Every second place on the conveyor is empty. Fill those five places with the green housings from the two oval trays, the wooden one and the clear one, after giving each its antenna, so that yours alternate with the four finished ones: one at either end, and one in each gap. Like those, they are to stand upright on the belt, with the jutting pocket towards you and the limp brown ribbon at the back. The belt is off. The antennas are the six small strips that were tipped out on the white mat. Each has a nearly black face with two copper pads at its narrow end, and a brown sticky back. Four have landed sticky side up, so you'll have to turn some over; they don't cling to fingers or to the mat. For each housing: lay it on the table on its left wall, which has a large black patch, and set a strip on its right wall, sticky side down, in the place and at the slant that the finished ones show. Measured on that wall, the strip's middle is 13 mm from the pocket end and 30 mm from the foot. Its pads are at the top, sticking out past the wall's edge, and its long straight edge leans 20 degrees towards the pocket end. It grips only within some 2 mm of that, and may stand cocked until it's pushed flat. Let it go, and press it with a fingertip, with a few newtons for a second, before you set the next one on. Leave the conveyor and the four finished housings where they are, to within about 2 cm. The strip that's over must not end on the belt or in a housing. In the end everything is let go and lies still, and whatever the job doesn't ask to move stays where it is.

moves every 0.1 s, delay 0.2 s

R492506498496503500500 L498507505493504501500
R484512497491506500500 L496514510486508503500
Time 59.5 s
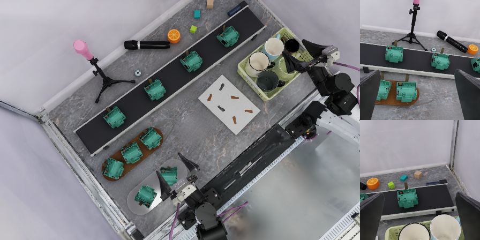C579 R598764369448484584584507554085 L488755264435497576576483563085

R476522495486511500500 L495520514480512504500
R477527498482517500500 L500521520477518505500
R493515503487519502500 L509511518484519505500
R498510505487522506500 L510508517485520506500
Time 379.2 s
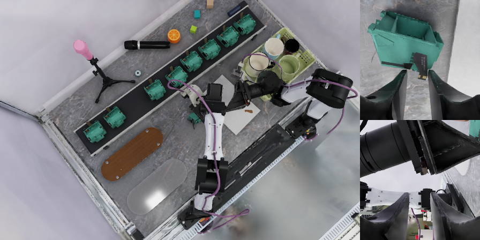C579 R542810321404502472502600502026 L523832318475594521570502571023

L500467512504501499500
L499472513501501499500
L499480509499500500500
L499490501496501500500
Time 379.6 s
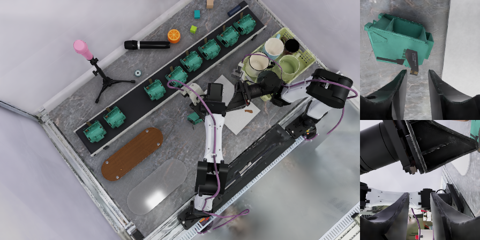C579 R542810321404502472502600502026 L523828321475593526570499571023

L498494497495501500500
L498491499496501500500
L498488501
L498485501
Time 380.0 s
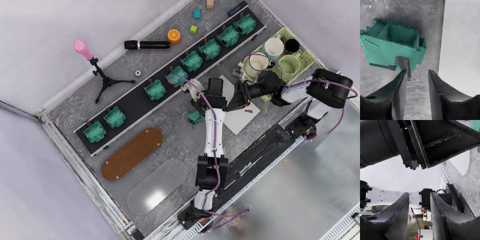C579 R542810321404502472502600502026 L523830323475594522570502571023

L498483499
L498481499
L498481499
L498481499
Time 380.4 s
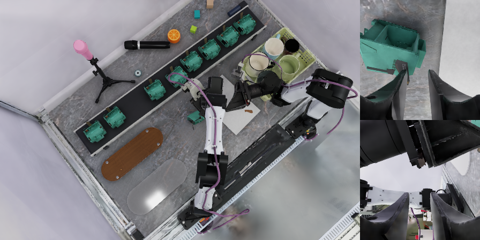C579 R542810321404502472502600502026 L523831323475595520570503571023

L498481500
L498482500
L498486499
L499491497
L500493498
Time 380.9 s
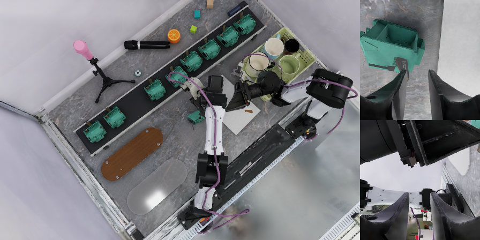C579 R542810321404502472502600502026 L523829324475595521570503572023

L501493500
L501493501
L501495501
L500497501
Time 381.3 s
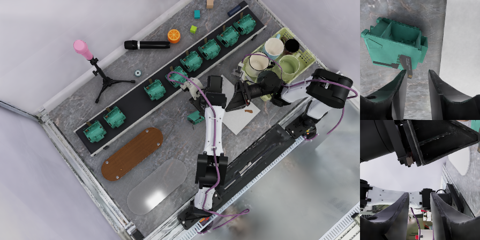C579 R542810321404502472502600502026 L522828323475595520570503571023

hold
L500502501
L500502501
L500502501
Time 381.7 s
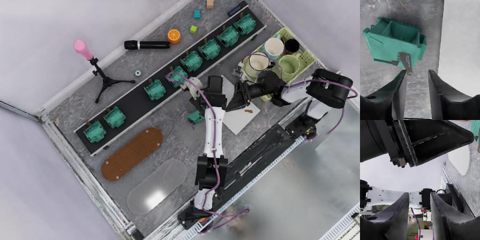C579 R542810321404502472502600502026 L523826323476595522571502571023

L500502501
L500502501
L500502500
L500502500
L500502501
L499507501
L497511501
L497515501
L498519500
L499519500
L500517501
L500516500498500500500
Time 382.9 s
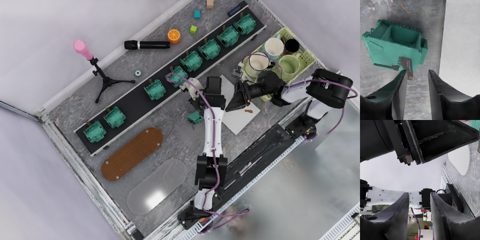C579 R542810321404502472502600502026 L522828323475594522570502571023

L500517498497500500500
L500517496496500500500
L500519495495500500500
L500521494494500500500
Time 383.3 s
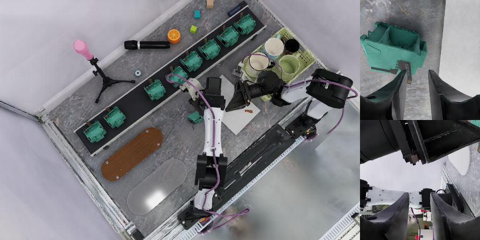C579 R542810321404502472502600502026 L522830324476594523570501571023

L500523494493500500500
L500522494493500500500
L500520494494500500500
L500516494495500500500
